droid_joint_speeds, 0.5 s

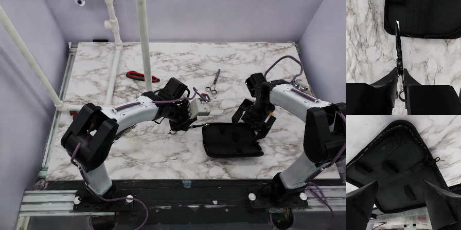R joints 12 94 58 -53 0 50, 242 -218 57, 1 2 -100, -61 -79 -3, 84. L joints -41 97 61 -22 26 34, 256 9 83, 7 -65 -76, -99 -13 1, 11. Camera -193 82 942, 50 -2 -86, -2 -100 1

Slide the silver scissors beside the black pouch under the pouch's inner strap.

[-0.20, -0.02, -0.06, -0.03, -0.16, 0.27, 0.05, -0.28, 0.45, 0.69, -0.51, -0.22, 0.03, 0.94]
